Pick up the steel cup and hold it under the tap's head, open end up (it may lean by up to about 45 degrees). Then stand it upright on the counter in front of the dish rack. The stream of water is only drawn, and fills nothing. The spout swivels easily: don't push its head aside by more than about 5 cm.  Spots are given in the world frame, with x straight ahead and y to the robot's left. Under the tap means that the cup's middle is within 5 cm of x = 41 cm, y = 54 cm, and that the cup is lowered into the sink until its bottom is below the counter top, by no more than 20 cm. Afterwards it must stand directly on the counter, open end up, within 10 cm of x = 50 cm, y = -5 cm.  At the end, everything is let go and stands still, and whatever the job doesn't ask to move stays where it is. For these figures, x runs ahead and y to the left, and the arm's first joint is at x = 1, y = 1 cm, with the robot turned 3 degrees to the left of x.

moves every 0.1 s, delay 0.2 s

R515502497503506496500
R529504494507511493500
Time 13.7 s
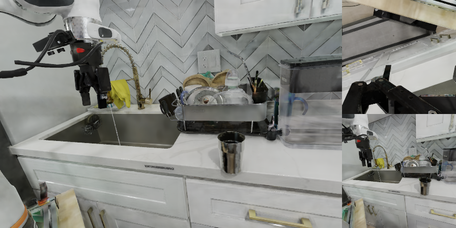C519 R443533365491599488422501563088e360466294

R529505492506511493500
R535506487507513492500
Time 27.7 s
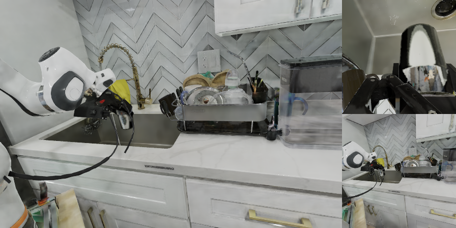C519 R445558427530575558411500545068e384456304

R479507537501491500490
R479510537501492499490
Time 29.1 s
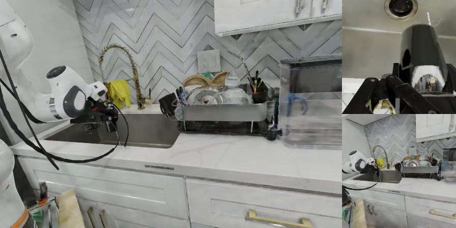C519 R415572453512576564402500519068e393454334

R488528534502495499490
R484530539502495499490
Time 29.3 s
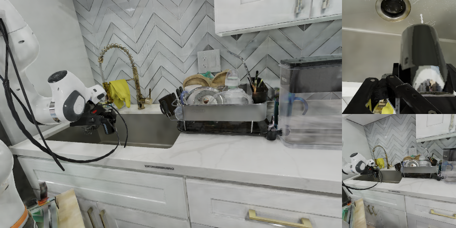C519 R411575456509576564401499515068e394456340

R486525534503496499490
R489524539503497499490e520522550
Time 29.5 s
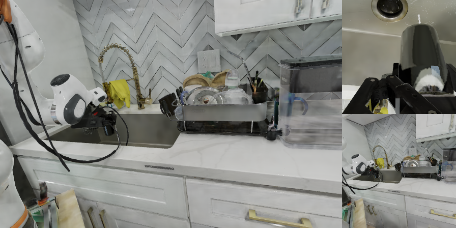C519 R409579460508576564401500513068e396457345

R493523544502497499490e519525550
R495522548502498499490
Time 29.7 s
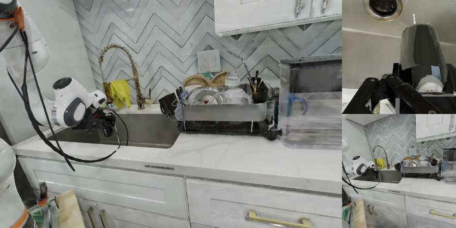C519 R406582464506576565401499510068e398459351

R499518544
R503517540
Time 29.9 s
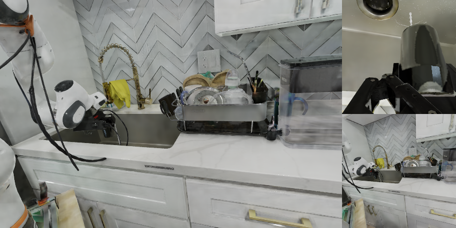C519 R403585468505576565400499508068e399461356

R505514536
R507512532
